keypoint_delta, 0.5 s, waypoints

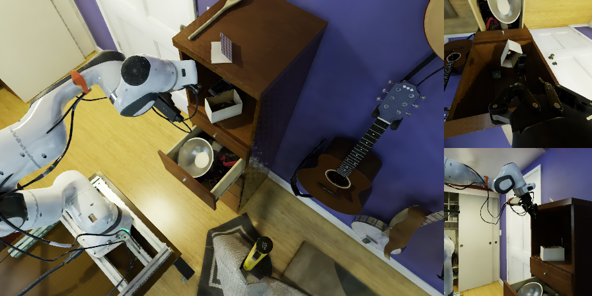R -100 761 647, 29 77 57, -77 -17 62, 43. Camera 1284, 0 89 45, 100 0 0

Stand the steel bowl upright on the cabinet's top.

R600686436450521504429511484
